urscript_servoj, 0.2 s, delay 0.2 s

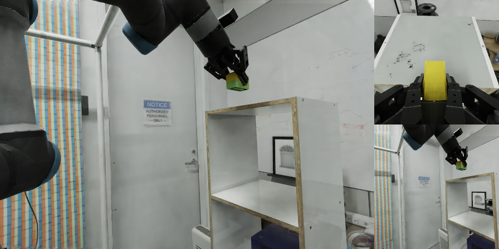R joints -217 -97 115 -148 -61 -30, 579 -119 368, 74 5 -67, 6 -100 0, 30. Camera 160 -462 235, 57 82 3, 82 -57 -4
servoj([-3.7887, -1.6995, 2.0088, -2.5787, -1.0650, -0.5240])
rq_move(166)

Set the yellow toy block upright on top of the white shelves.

servoj([-3.6765, -1.4799, 1.8629, -2.6970, -1.1391, -0.4289])
rq_move(254)
